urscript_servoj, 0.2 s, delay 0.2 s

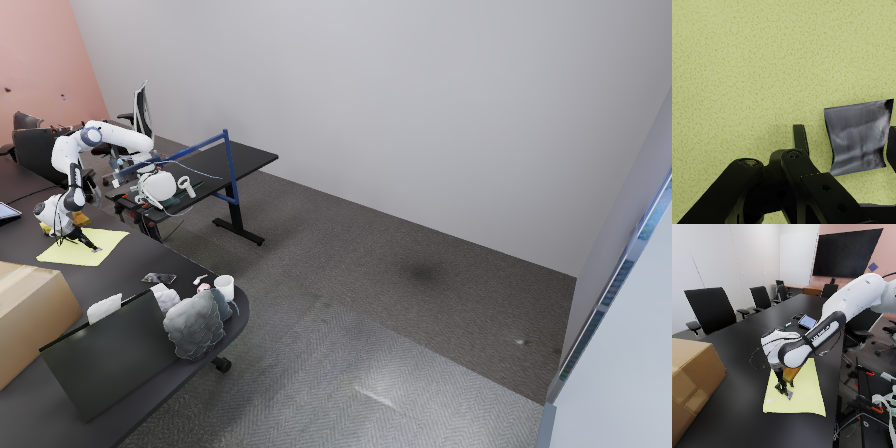R joints 1 56 29 -84 -14 114 34, 542 283 5, -41 3 -91, 6 100 0, 50. Camera 1096 2337 1281, -67 -48 -56, -58 81 0
servoj([0.0093, 0.9738, 0.5002, -1.4734, -0.2424, 1.9961, 0.6001])
rq_move(107)

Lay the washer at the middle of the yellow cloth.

servoj([-0.0559, 0.8081, 0.5583, -1.6463, -0.2028, 1.9657, 0.6045])
rq_move(108)
